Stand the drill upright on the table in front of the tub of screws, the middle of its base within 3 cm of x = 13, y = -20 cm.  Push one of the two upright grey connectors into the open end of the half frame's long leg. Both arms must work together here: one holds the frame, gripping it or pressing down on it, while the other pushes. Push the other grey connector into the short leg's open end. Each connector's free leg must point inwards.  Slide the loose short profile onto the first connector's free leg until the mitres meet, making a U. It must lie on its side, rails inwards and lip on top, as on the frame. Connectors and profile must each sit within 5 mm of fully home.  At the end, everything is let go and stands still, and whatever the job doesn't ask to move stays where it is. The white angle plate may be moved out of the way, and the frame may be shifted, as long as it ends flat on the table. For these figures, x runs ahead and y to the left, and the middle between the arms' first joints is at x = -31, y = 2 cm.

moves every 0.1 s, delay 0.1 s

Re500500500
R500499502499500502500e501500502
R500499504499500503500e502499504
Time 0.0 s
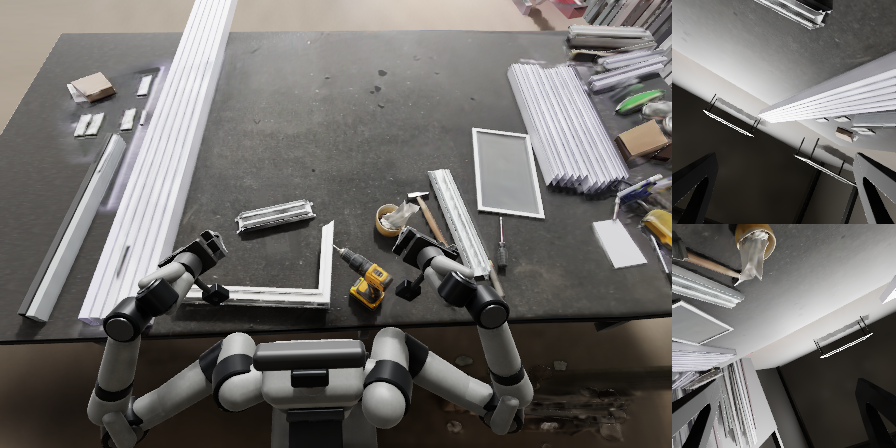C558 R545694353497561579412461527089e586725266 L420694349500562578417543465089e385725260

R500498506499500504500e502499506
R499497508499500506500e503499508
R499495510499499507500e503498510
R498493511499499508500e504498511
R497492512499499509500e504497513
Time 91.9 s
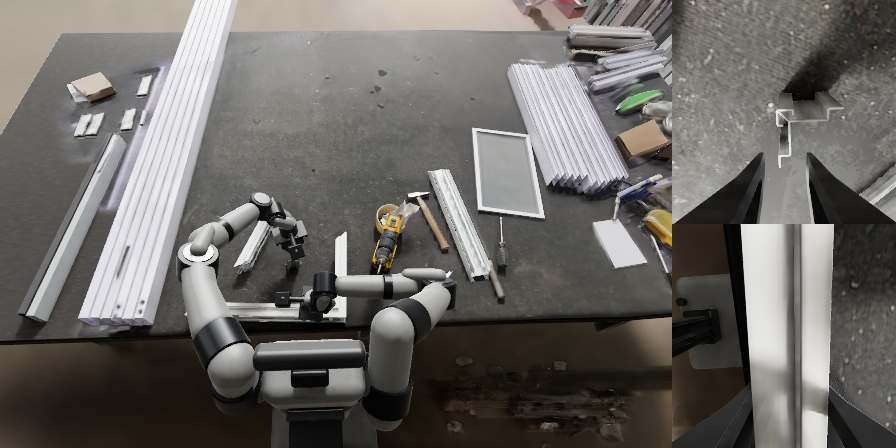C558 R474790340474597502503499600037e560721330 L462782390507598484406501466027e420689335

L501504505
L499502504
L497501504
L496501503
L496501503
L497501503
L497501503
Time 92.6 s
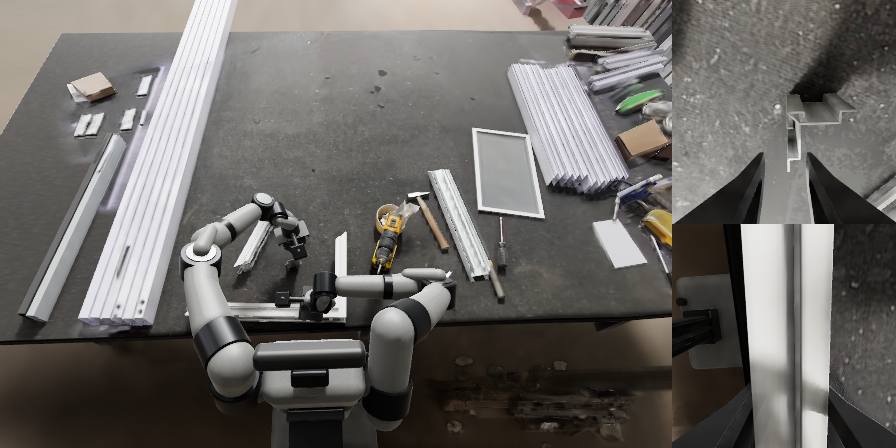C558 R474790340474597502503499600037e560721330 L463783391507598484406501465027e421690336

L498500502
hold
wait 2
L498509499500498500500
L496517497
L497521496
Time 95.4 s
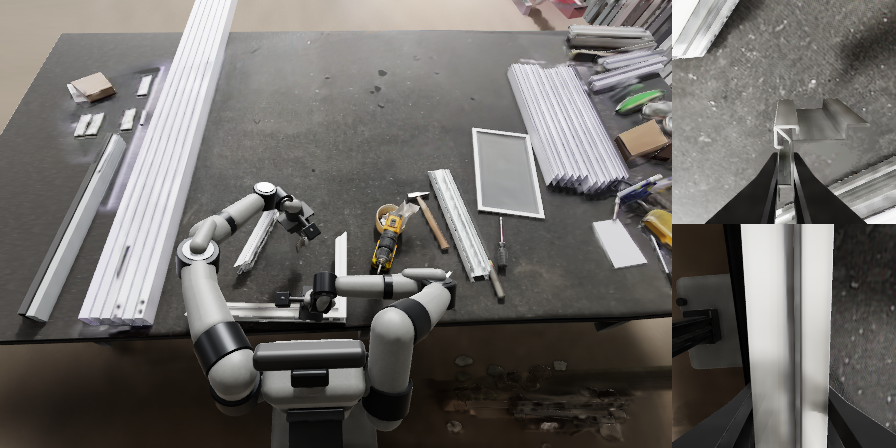C558 R474790340474597502503499600037e560721330 L470769400512599489423502436010e423683335

L525495520502482498491
L525496520502483498491
L526496520502483497491
L526498519502482497491
L526498518501482498491
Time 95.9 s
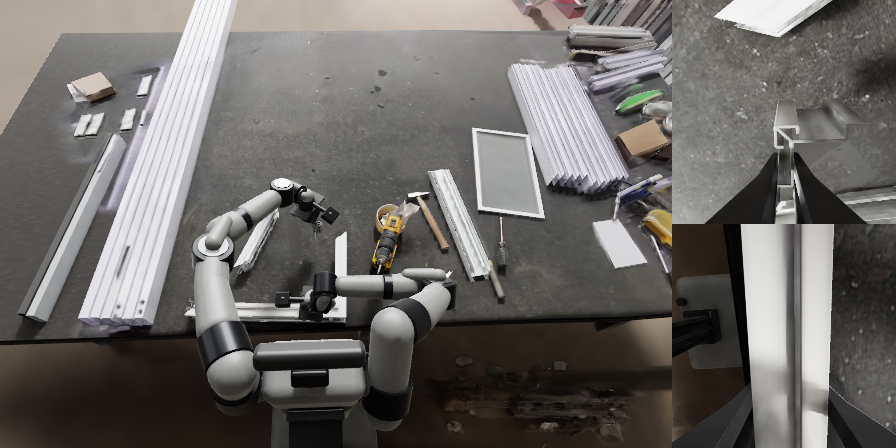C558 R474790340474597502503499600037e560721330 L481768412516599499451507413010e432685338

L526497519501483498491
L527497518502483497491
L526499517502483497491
L523501515501483497491
L522503514501483498491
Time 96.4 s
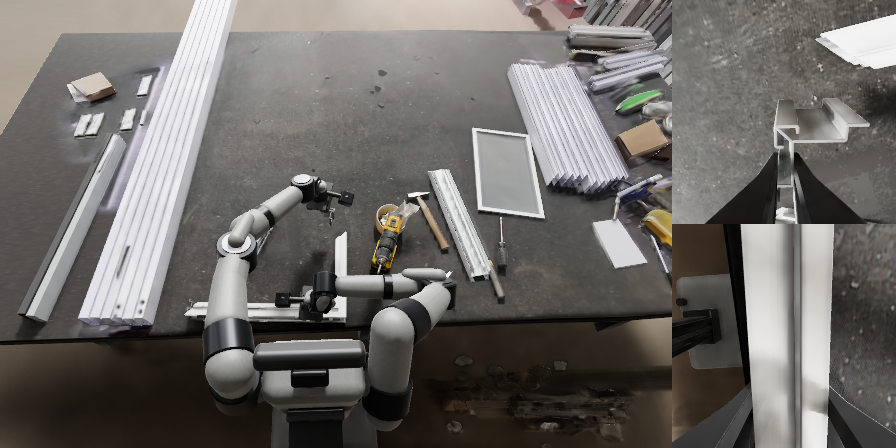C558 R474790340474597502503499600037e560721330 L490767422517598507478511403010e443689341

L521514512501487498491
L521523512501491498491
L515533504500495499491
L510533497
L508528496
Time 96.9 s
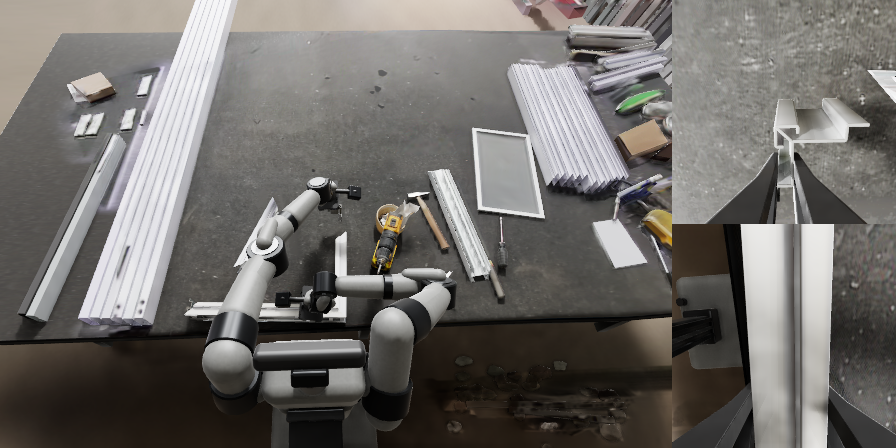C558 R474790340474597502503499600037e560721330 L495776428516598513498514401010e457696342

L504520499
L503516499
L505513498
L505510499
L503510499
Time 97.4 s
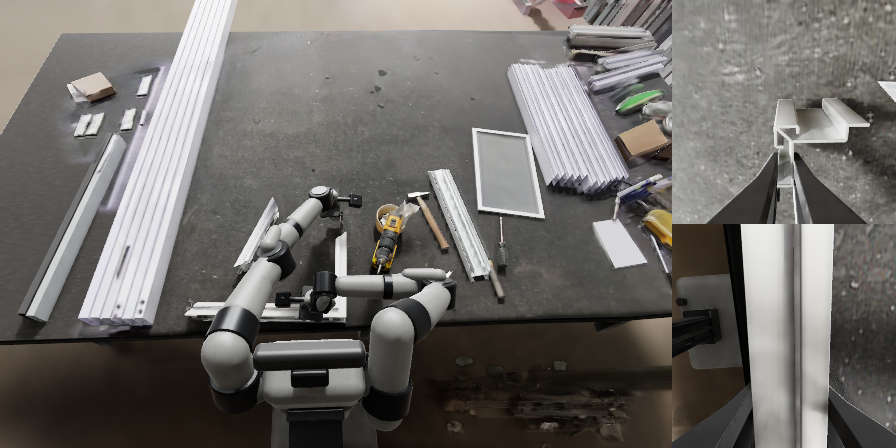C558 R474790340474597502503499600037e560721330 L496785428516598513498514401010e460701343

L502506499
L503502496
L504499494
L502497495
L500495496
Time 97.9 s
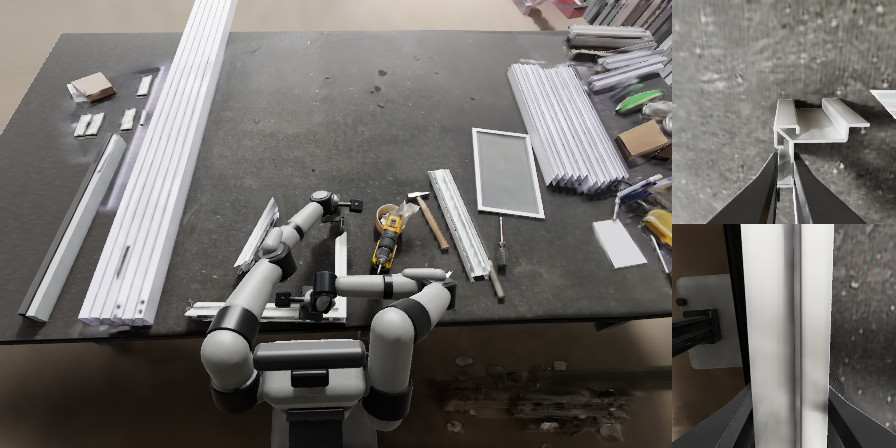C558 R474790340474597502503499600037e560721330 L498789425517598512497512401010e460703343

L498496499
L498497501
L500497502
L501497501
L502498501
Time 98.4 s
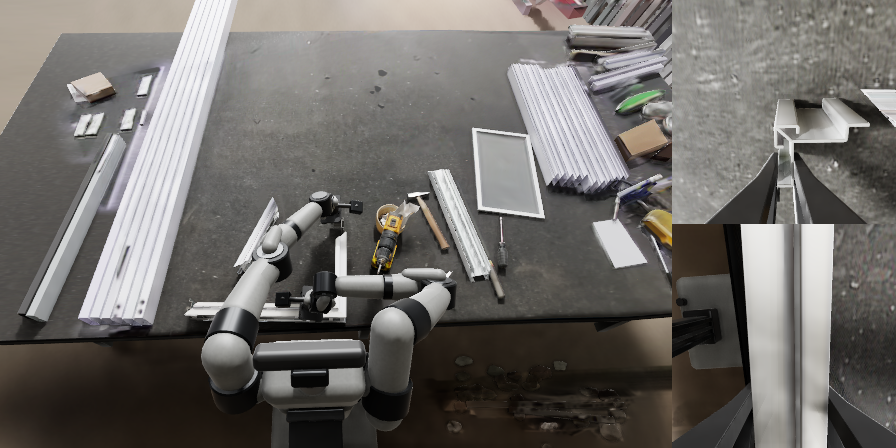C558 R474790340474597502503499600037e560721330 L497789424517598512497513401010e459702342

L502498501
L502499500
hold
hold
L501496500500502500491
L500492500
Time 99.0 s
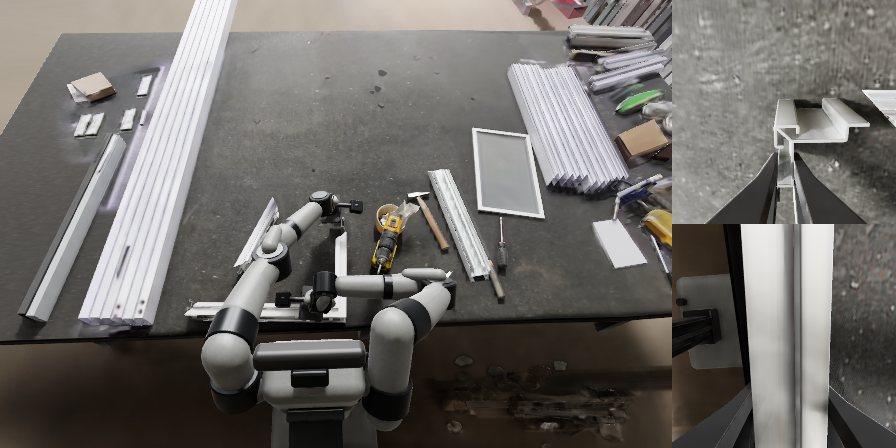C558 R474790340474597502503499600037e560721330 L498788425518598513497513401010e458701342

L499493498
L498498495
L497501493
L497501495
L497499499
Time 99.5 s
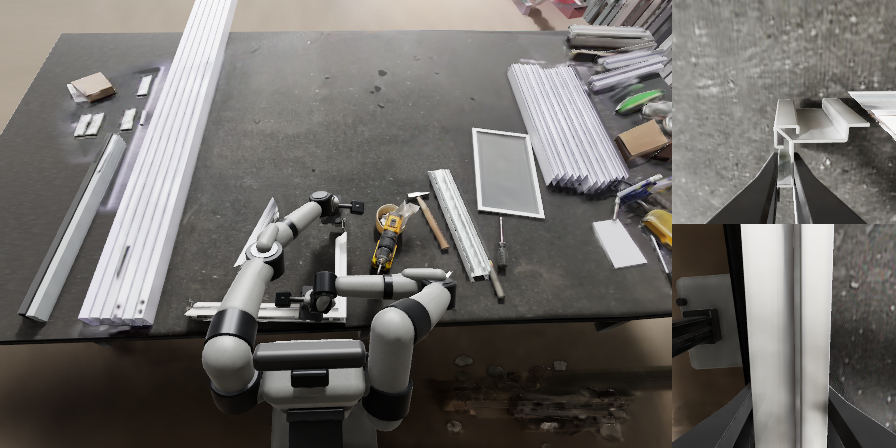C558 R474790340474597502503499600037e560721330 L498786422518598512495513401010e455700342

L498500500
hold
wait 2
L498501498
L499502496
L499501494
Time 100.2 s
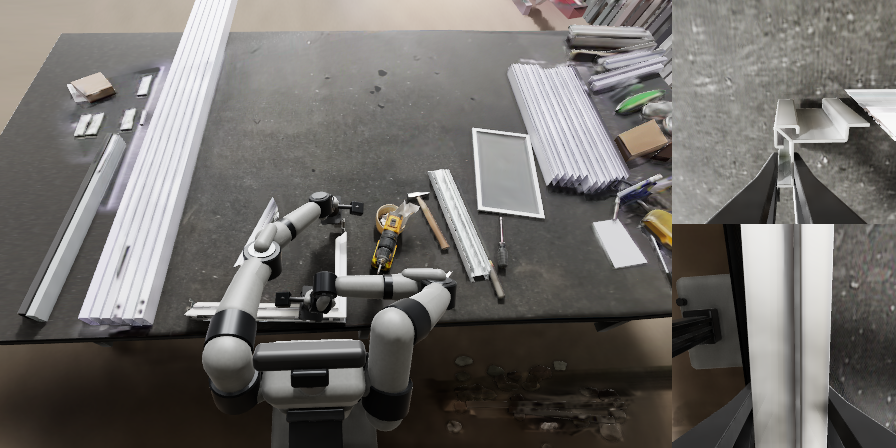C558 R474790340474597502503499600037e560721330 L498787422518598512495513401010e453700343

L498500493
L498497495
L498495497
L499497497499500500491
L502499496496501500491
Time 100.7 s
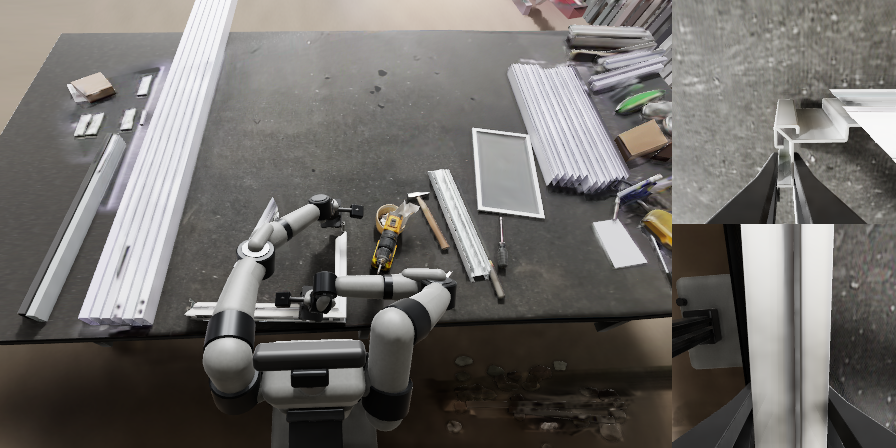C558 R474790340474597502503499600037e560721330 L498786419518598512495513401010e450699342

L503500495495501500491
L501502495495500500491
L504502496497500500491
L504500497
L504499498
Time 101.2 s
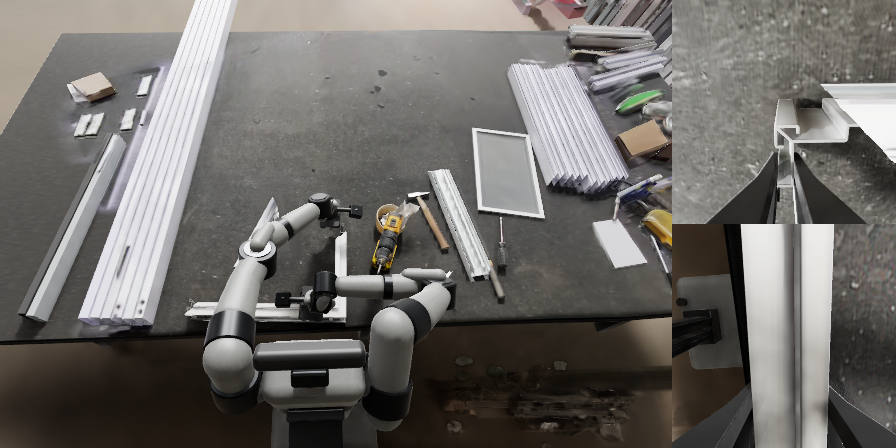C558 R474790339474597502503499600037e560721330 L497787417517598507496508400010e451699342

L504500499
L503500499
L504499498
L503499499
hold
L502500499
hold
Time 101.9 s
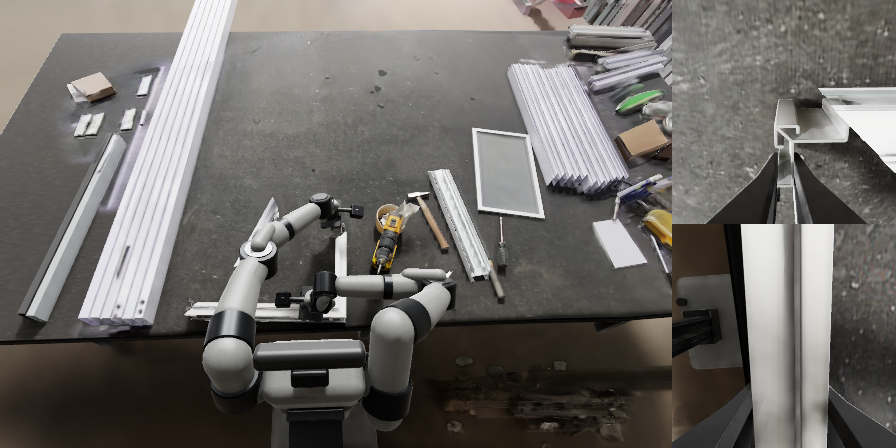C558 R474790339474597502503499600037e560721330 L498787417517598506496507400010e451699342

hold
hold
L502500499498501500491
L505501498497501500491
L504501493496501500491
L503501489496501500491
